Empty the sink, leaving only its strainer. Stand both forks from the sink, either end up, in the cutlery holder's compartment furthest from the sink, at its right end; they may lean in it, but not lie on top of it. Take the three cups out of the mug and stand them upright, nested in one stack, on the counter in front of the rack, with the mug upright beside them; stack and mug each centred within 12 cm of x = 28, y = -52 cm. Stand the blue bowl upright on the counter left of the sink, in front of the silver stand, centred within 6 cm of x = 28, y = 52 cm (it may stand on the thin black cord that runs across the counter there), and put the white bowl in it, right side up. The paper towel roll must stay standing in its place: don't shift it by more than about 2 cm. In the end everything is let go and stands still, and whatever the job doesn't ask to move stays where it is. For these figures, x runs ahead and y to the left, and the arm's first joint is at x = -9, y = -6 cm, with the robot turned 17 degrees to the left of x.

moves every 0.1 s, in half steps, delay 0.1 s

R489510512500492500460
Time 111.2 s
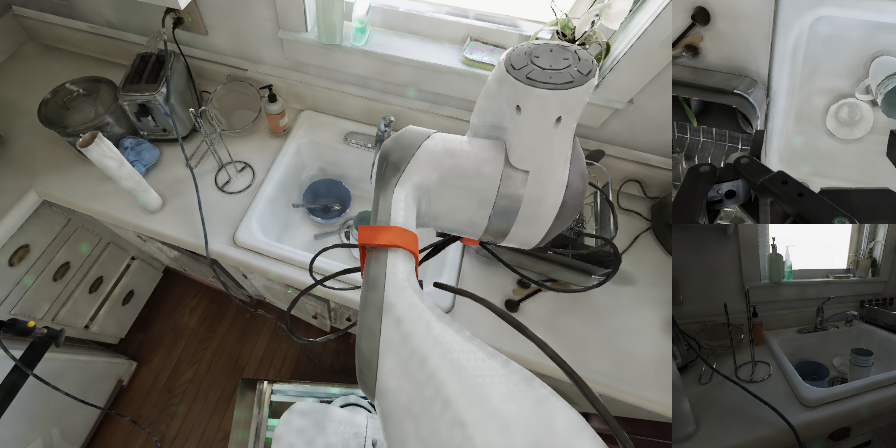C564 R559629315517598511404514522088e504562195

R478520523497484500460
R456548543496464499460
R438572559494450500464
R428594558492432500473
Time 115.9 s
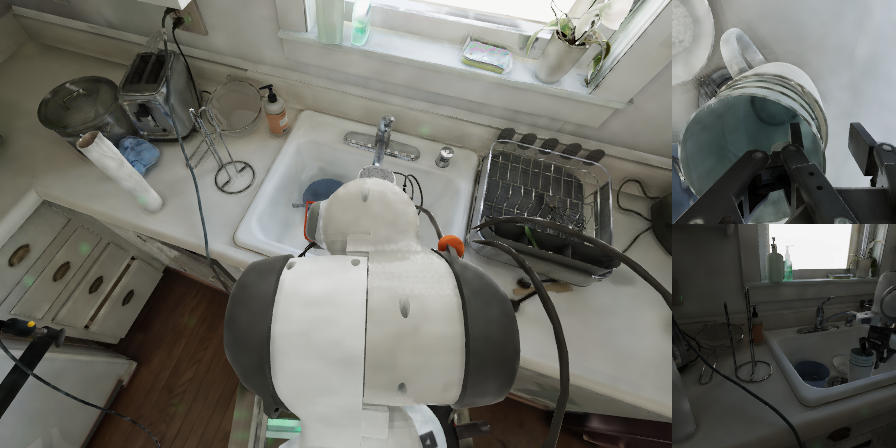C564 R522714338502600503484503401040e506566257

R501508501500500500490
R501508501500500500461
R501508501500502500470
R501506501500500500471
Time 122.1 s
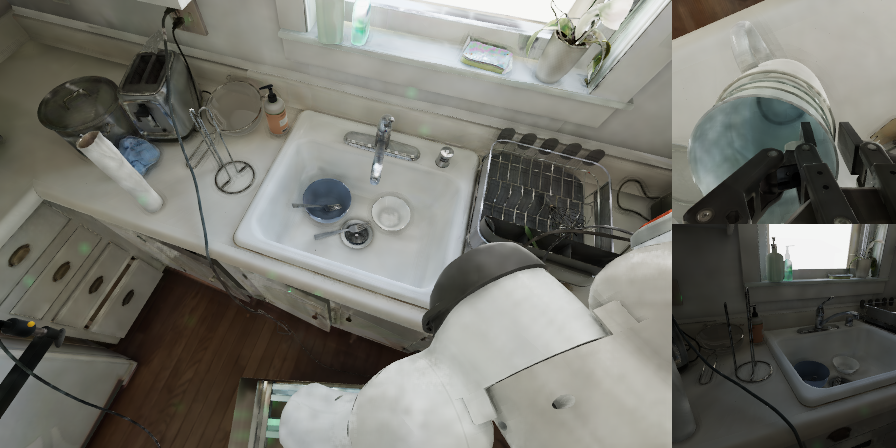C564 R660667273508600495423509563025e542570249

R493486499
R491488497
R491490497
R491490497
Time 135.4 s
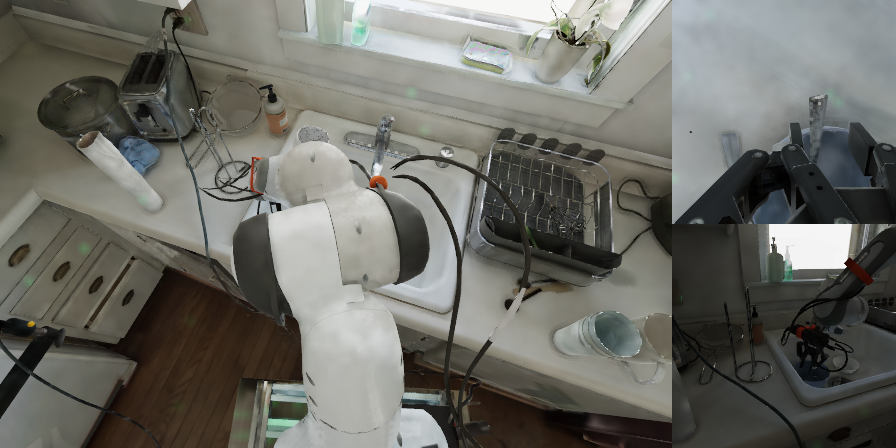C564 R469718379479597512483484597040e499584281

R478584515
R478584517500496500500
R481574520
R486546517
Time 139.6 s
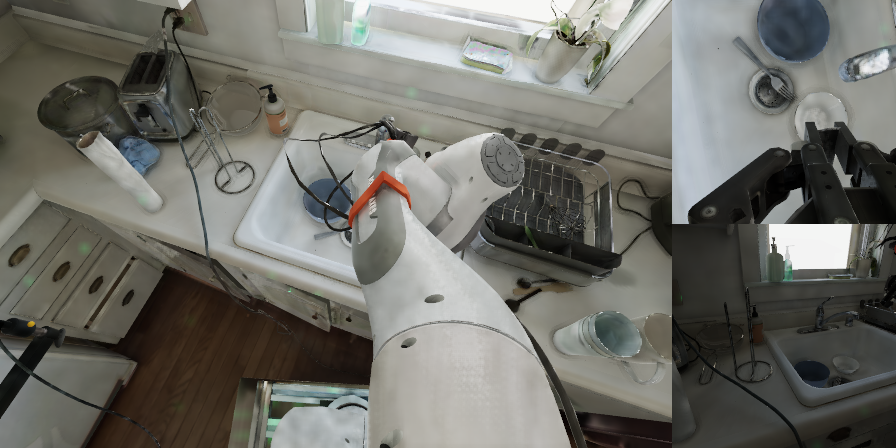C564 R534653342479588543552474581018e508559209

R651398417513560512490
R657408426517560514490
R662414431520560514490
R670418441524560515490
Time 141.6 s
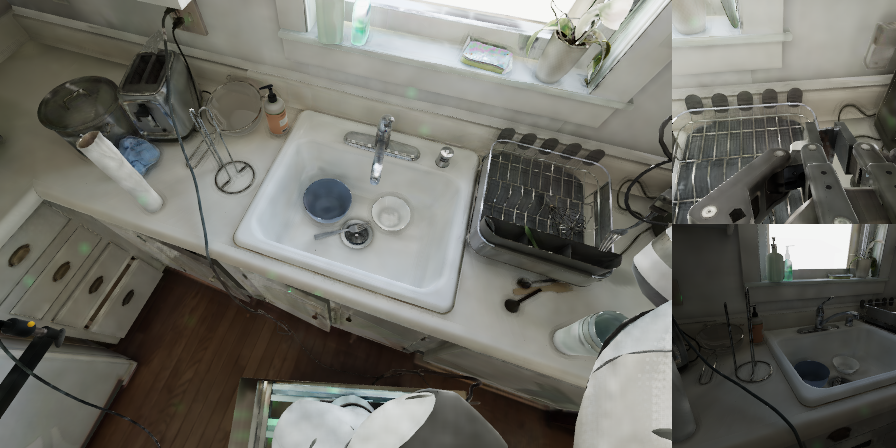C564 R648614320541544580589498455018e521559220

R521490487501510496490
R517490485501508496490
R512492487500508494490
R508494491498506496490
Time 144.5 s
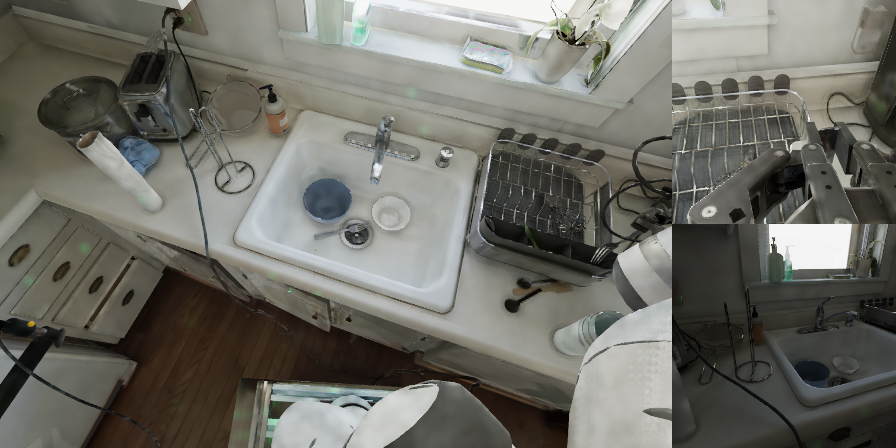C564 R648625315546543577587496450018e522559221

R514586497
R514586500
R516576501
R517564502
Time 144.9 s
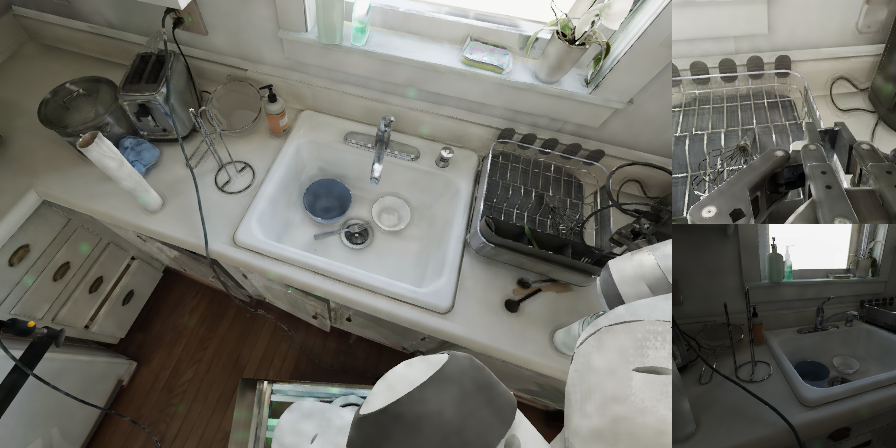C564 R648637314546543578587497450018e524559226

R517540502
R518522501
R517508500
R518500498
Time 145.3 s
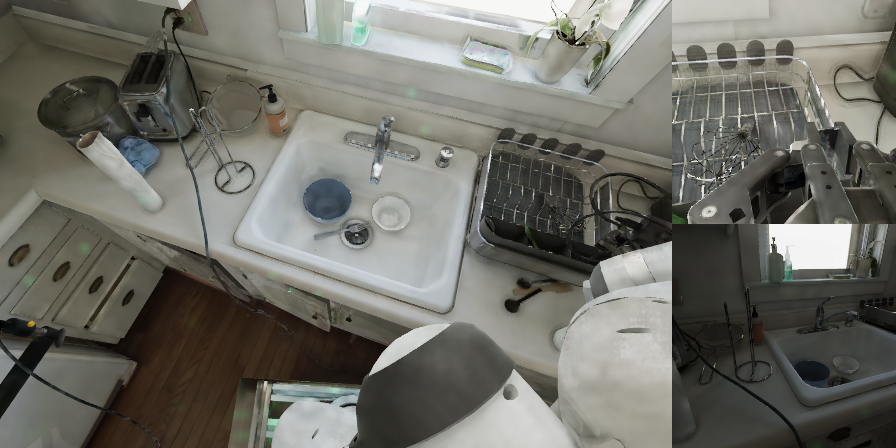C564 R647643315546544577587496451018e525560230

R518498498
R518498498
R518498498
R514500500
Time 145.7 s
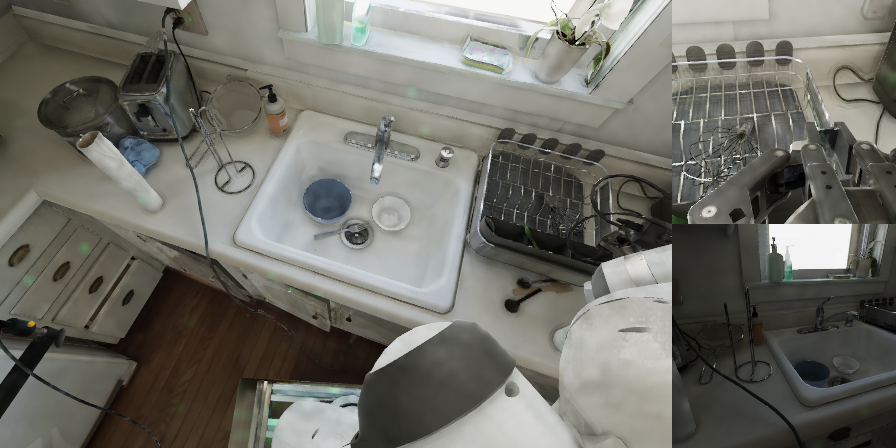C564 R648643314546543578587497451018e525560230

R510500501
R506502503
hold
hold
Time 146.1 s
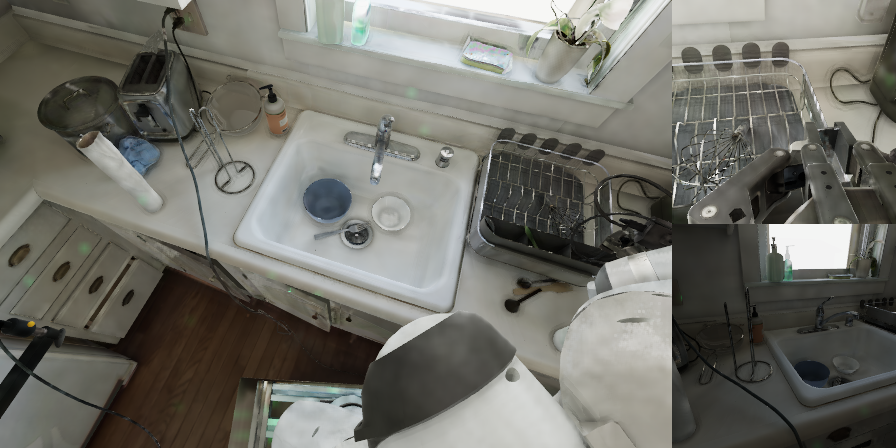C564 R650643314546543577587496451018e526560232

hold
hold
hold
R497498500
R496498502
R496498502
R496498502
R496498502
R497498500
R497498500
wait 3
R497498497501500501517
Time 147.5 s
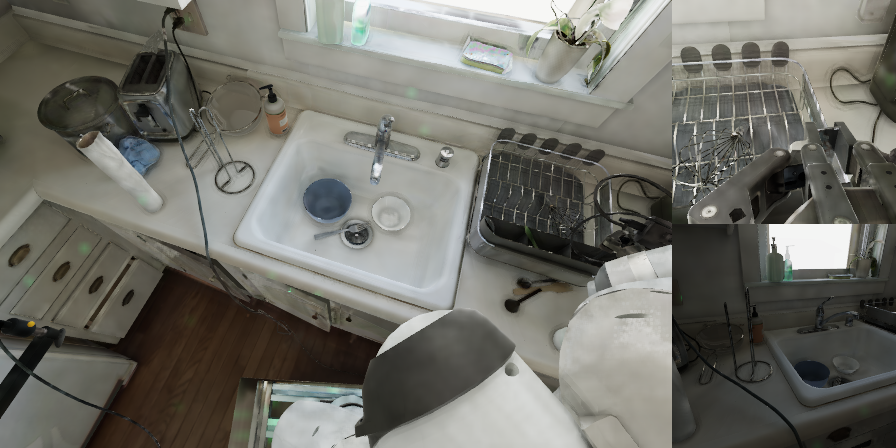C564 R650644315546543577587496451018e526560232

R497498497501500501517
R497500497501500501517
R496502499501500501509
R488490486
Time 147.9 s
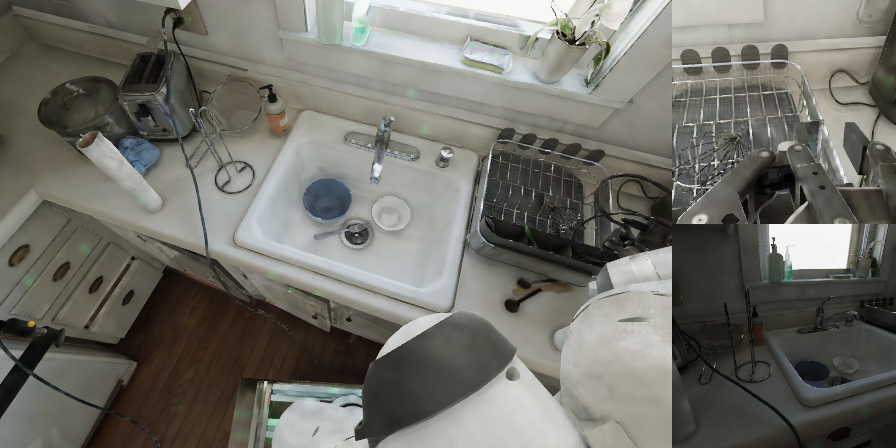C564 R650643314546543578587496450034e526560231

R481478476
R466452451
R452430432
R420428448493488496507
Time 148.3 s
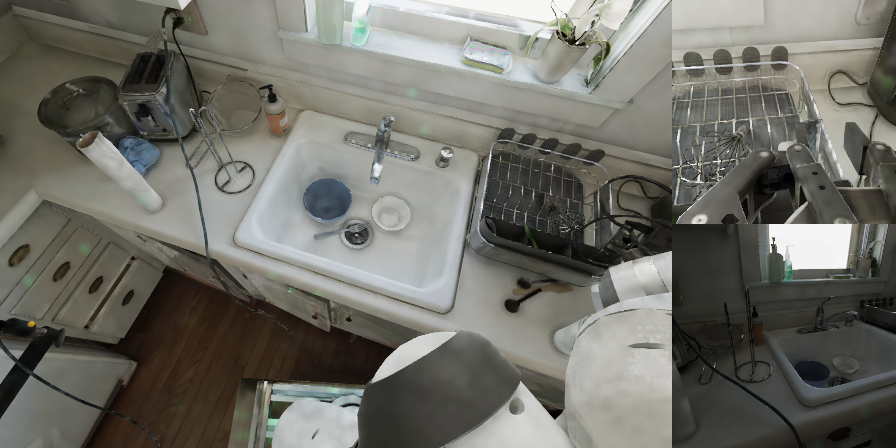C564 R649640311546543578587496450034e524560226

R392436471487476490507
R356460515477458484505
R336484545467446480500
R326502563460438475500
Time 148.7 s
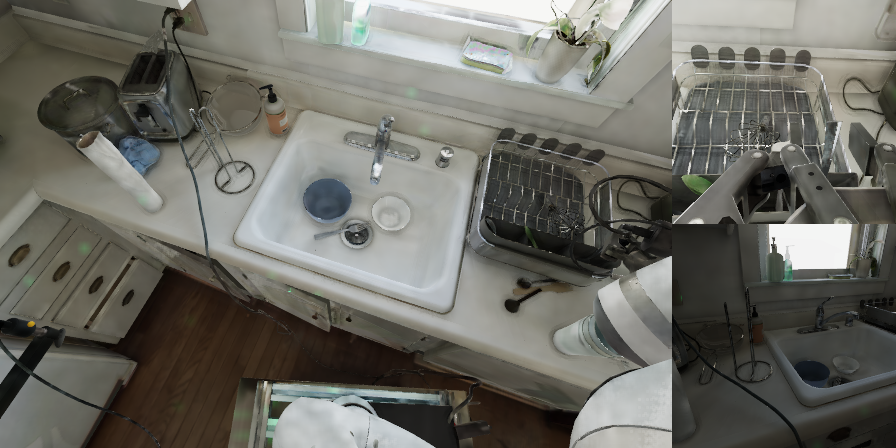C564 R634630309538546581592488464041e517559209

R325512568455436471500
R328524565455434471500
R329532561454432473500
R333544553457436476500
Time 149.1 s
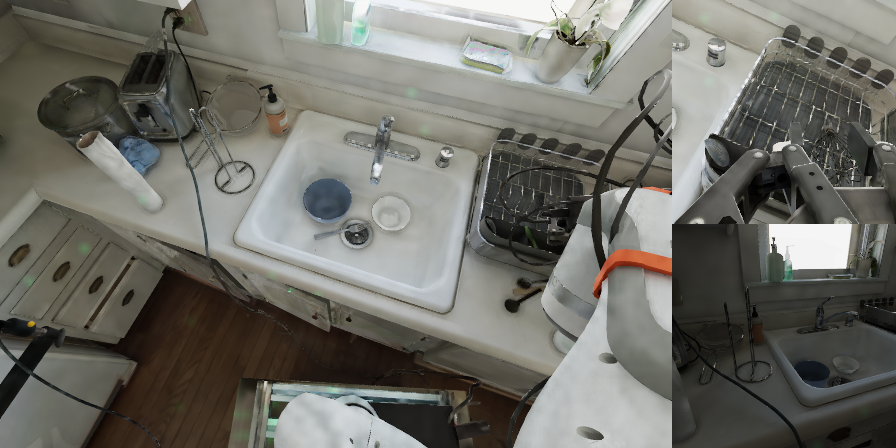C564 R608630321518559579595469501040e509560202

R336550548458442477500
R338562542461446477500
R340570538463448478500
R341578533464450480500
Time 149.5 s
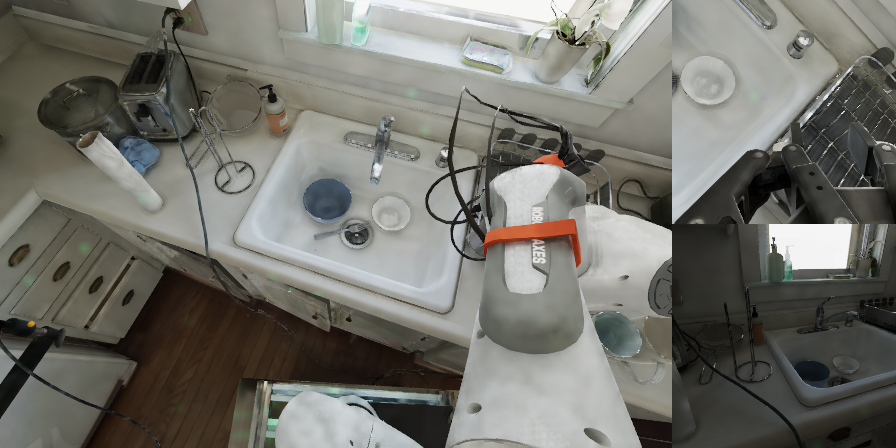C564 R582636331503572569584461538040e504560202

R344582531464450480500
R344582531466450478500
R341582533466450478500
R341584536464448480500
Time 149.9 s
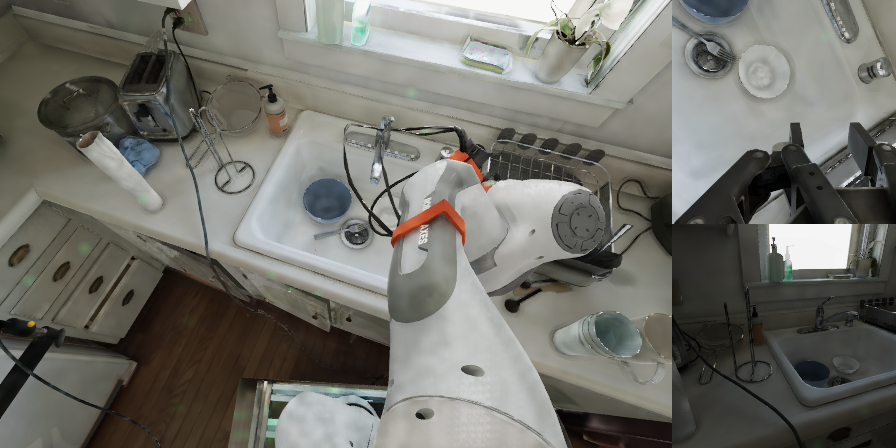C564 R557647336495583556565460565040e501560204

R343586540464448480500
R344588545464448480500
R346590549464450480500
R351596557464450480500
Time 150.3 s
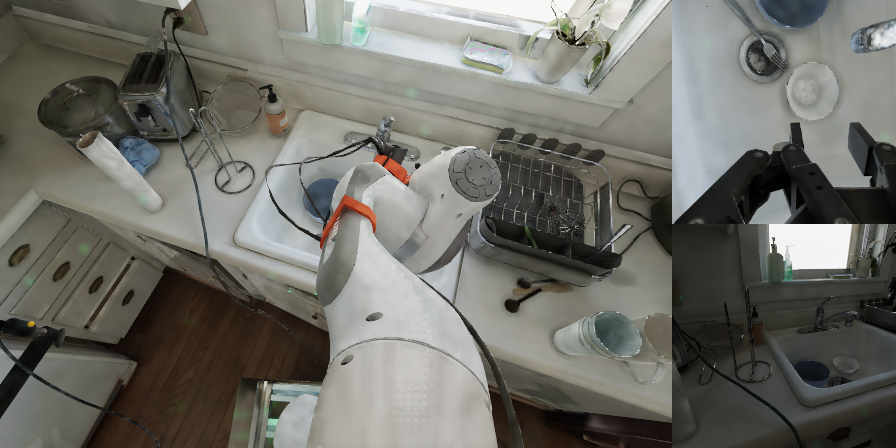C564 R532659339493592539540467585040e500559210

R357602566464448480500
R372618577470458485500
R385632586474468489500
R405650594481478493500
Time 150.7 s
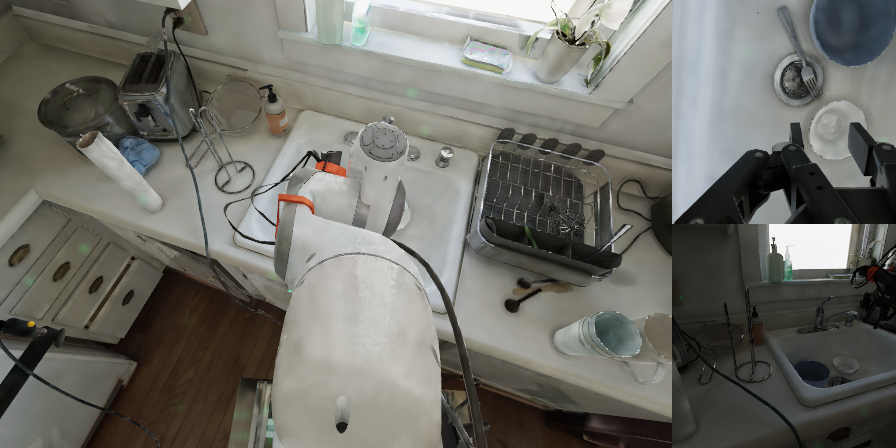C564 R511673345496597523514478597040e502558225

R419662602487482496500
R429674606489486497500
R435680606490488499500
R444674596492490500500
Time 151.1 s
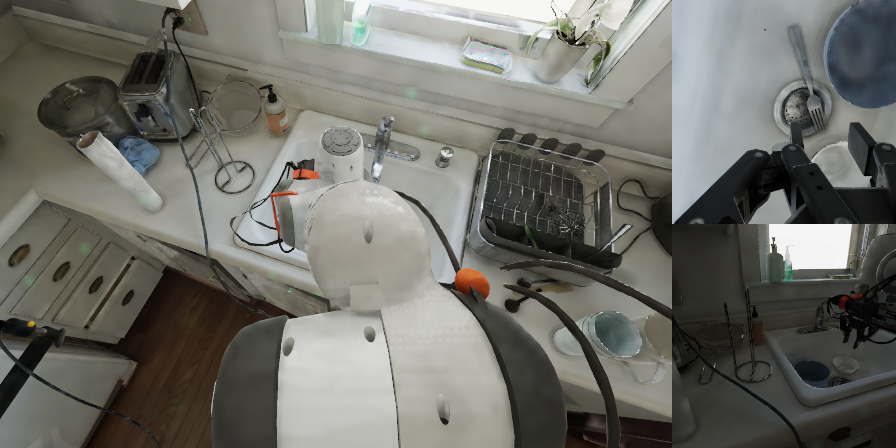C564 R500693355499599515503485599040e508563248

R457666583494494500500
R475636564
R486608550
R491568536
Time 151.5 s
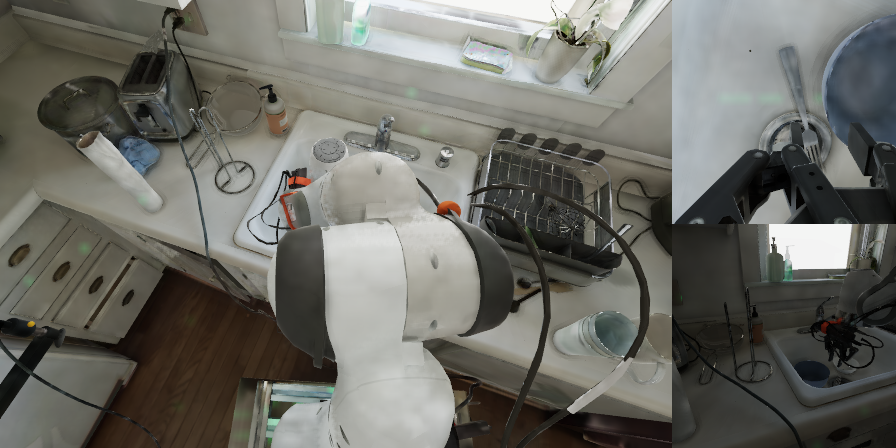C564 R494714363497599512500488599040e512573269

R495540526
R495522520
R496516516
R496516513
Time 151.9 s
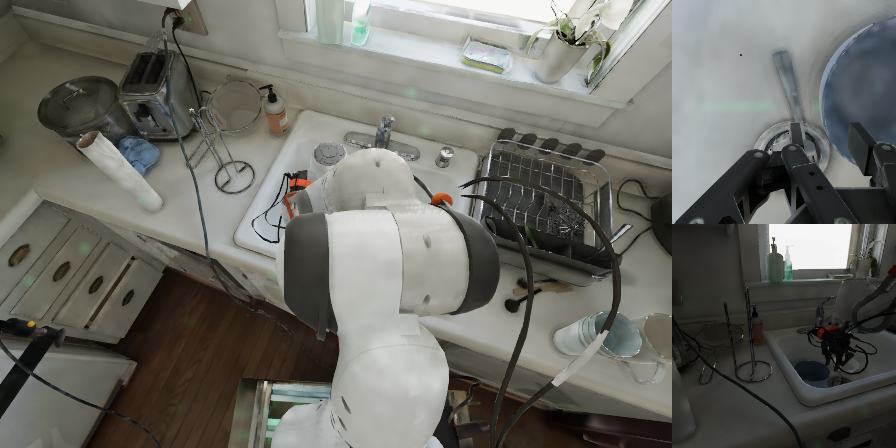C564 R493719365497599512500488599040e513577274

R497516511
R497516509
R496514507
R499510504
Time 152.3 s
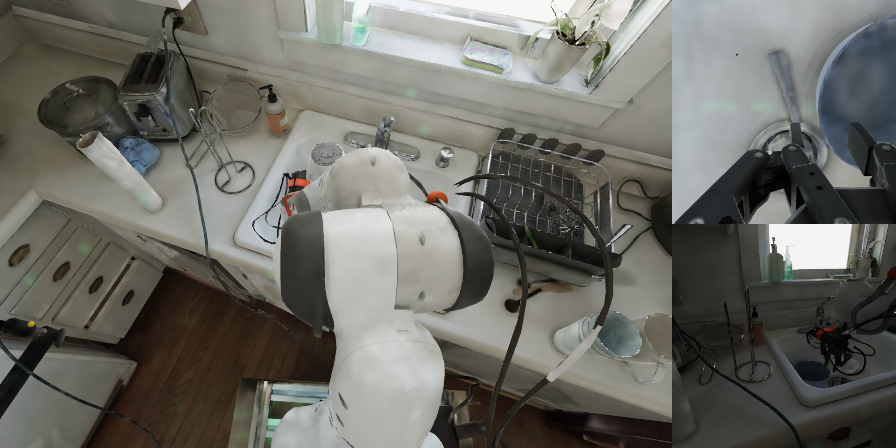C564 R493720366498599512499488599040e512577275

R500504503
hold
hold
R501496499
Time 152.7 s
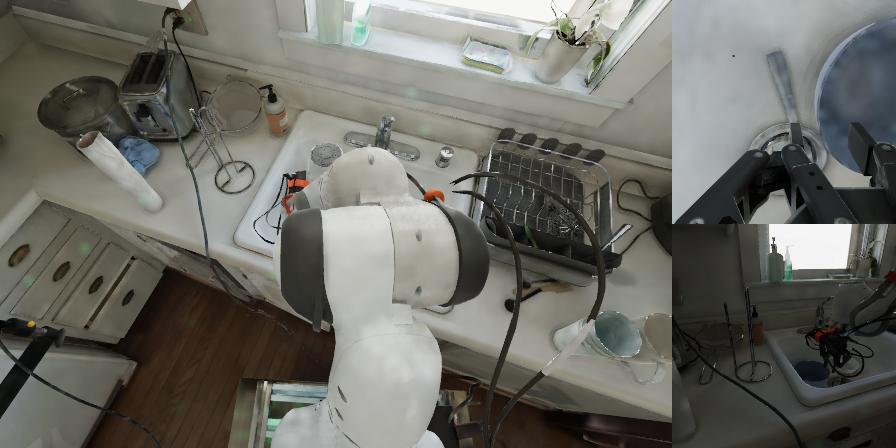C564 R493721367498599512499488599040e511578276

R500496497
R500498497
R500498497
R500498497
R500498497
R500498497
R500498497
R500498497
R500498497
R500498497
R500498497
R500498497
R500510500
R499524501
R497550506
R496576510499500501500
R493596516
R492604523497500503500
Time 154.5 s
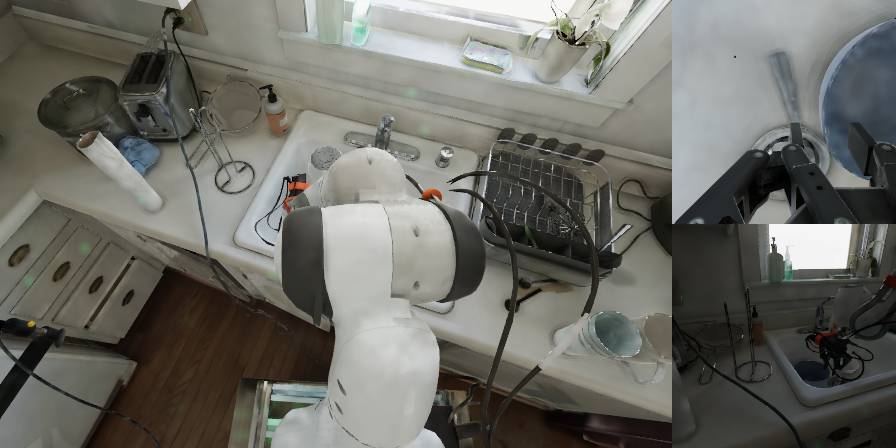C564 R493725366498599512499488599040e511581278

R494590527
R495574528
R498548528
R499528524
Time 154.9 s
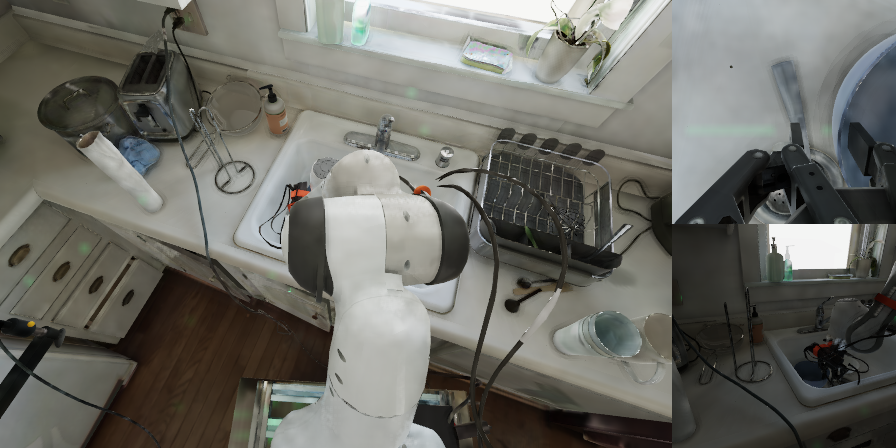C564 R492736367497599510499490599040e512587285

R499516518
R499512516
R500514511501500499490
R500514511500500500490
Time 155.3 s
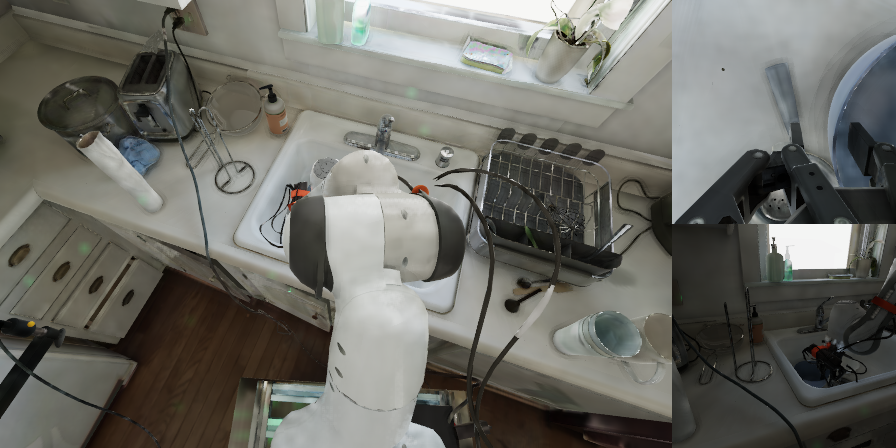C564 R492738368497599510499490599039e511589286

R502514510500500500462
R500512508500500500470
R500508506500500500472
R500504503500500500481
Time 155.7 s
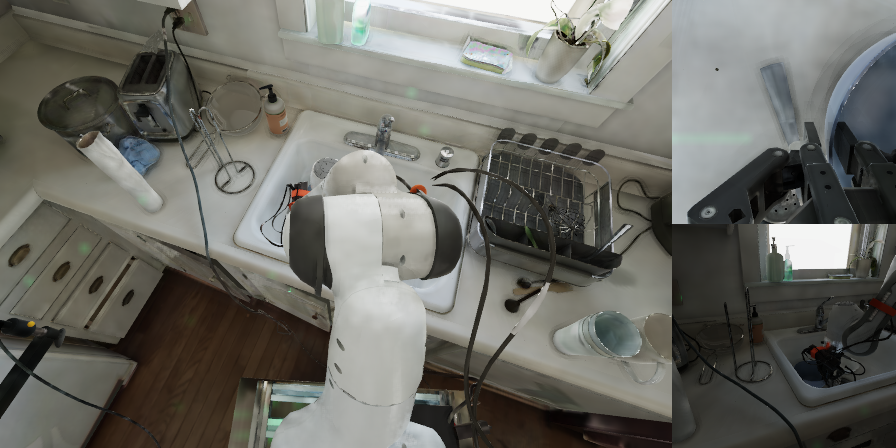C564 R492739370497599510499490599014e511590287

R500500500500500500491
hold
R500502492
R500502492
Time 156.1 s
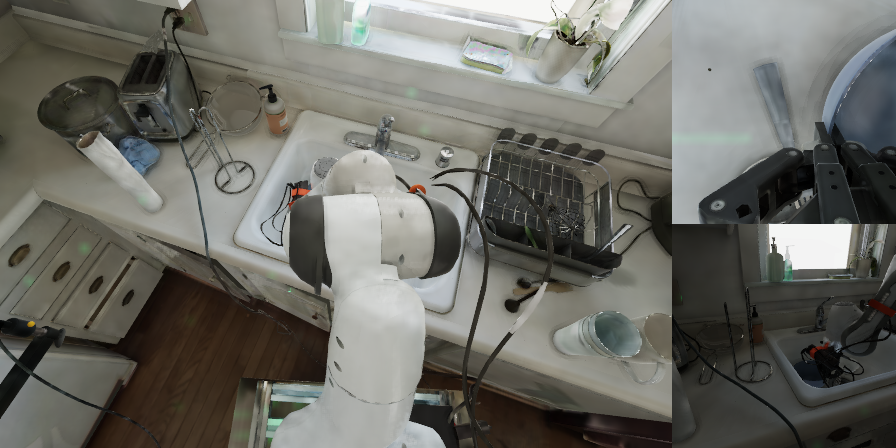C564 R492739371497599511499489599004e511590287

R500502492
R500502492
R500484492
R500464494
R495424487500496500496
R490384479500492500496
R476342458500484500497
R466314437501476501497
R464300419501470501497
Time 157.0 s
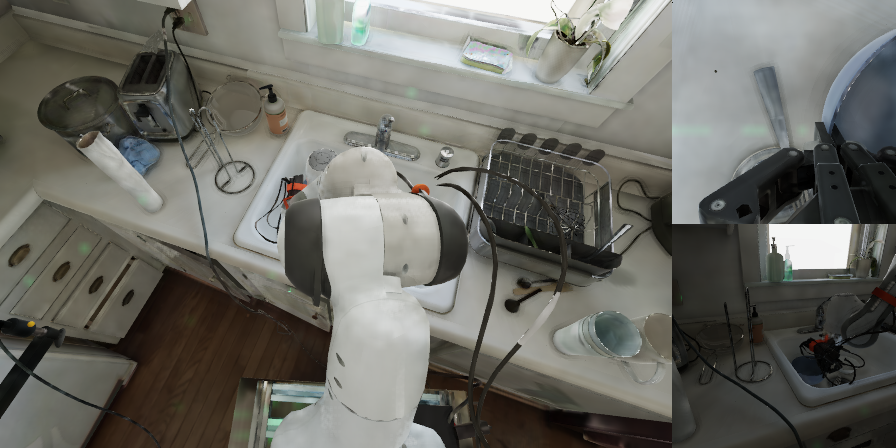C564 R489728371497599512496488599004e510584281

R465300406501466501497
R461306399501464499497
R455314399503464497497
R433334403503464497497
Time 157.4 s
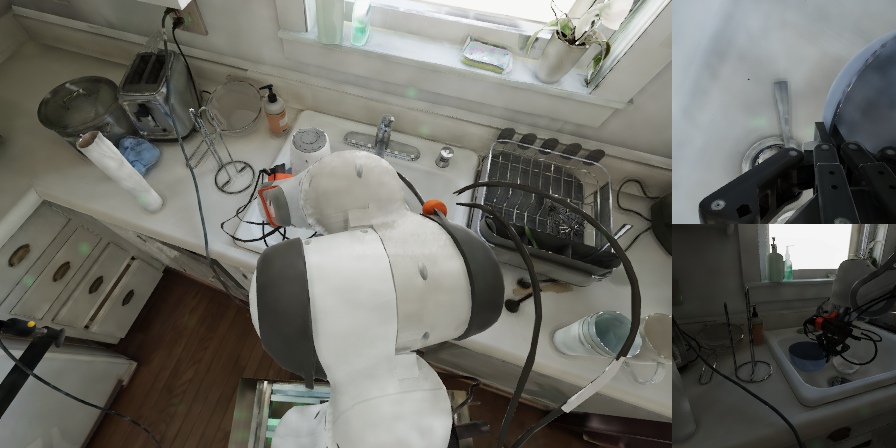C564 R480702362494599512481487597004e508569263

R413348406504464498497
R388378415504464498497
R368402424504464498497
R350430434504464498497
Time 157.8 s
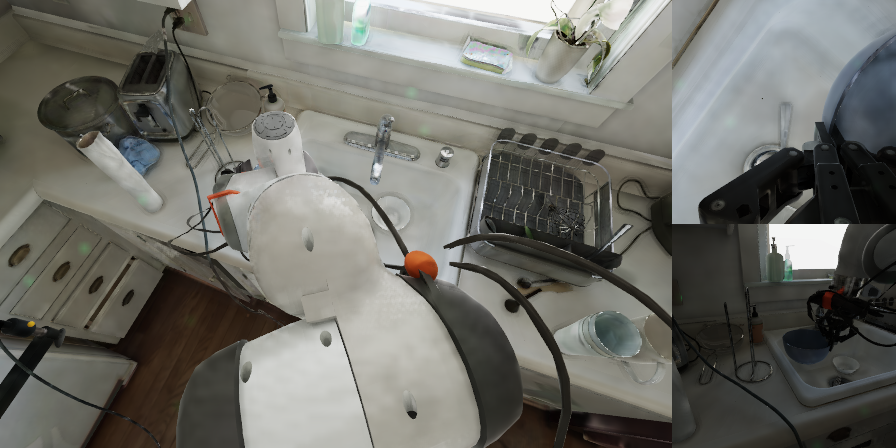C564 R465682351493599513465486593004e502561245

R342448443503464500497
R335460456503466503497
R331462471501468501497
R336470490501472501497
